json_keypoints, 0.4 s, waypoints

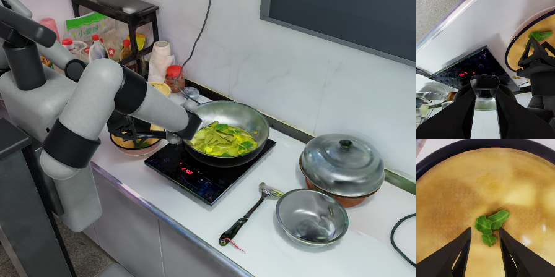R 354 154 48, -12 21 -97, 76 64 4, 42. L 256 48 189, 40 -25 -88, 54 84 0, 28. Camera -310 -725 949, 59 49 -64, 64 -77 1
{"right": {"points": [368.1, 129.7, 164.1, 330.1, 134.5, 46.3, 377.1, 174.2, 48.8]}, "left": {"points": [208.6, 78.0, 295.0, 269.3, 68.2, 189.2, 243.6, 27.9, 189.0]}}

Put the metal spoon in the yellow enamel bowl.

{"right": {"points": [379.4, 115.6, 221.2, 340.3, 119.9, 103.4, 389.2, 161.1, 106.1]}, "left": {"points": [210.8, 78.3, 297.5, 279.6, 82.2, 191.4, 236.8, 14.7, 191.3]}}
